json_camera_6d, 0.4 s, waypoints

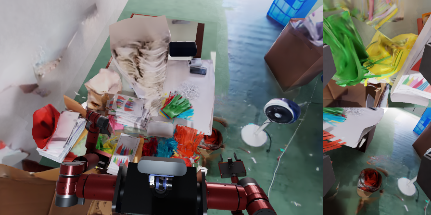R 446 327 1215, 6 -59 80, 96 -17 -20, 78. L -410 190 1272, 0 53 85, 100 8 -4, 78. Camera 1354, 2 -53 -85
{"right": {"position": [0.446, 0.327, 1.215], "rotation": [-0.255, -0.787, -0.562, 0.965, -0.168, -0.201], "gripper": 0.078}, "left": {"position": [-0.410, 0.190, 1.272], "rotation": [0.089, -0.847, 0.523, 0.996, 0.078, -0.044], "gripper": 0.078}}

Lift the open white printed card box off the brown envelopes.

{"right": {"position": [0.446, 0.327, 1.215], "rotation": [-0.255, -0.787, -0.562, 0.965, -0.168, -0.201], "gripper": 0.078}, "left": {"position": [-0.403, 0.184, 1.279], "rotation": [0.166, -0.839, 0.519, 0.986, 0.129, -0.107], "gripper": 0.078}}
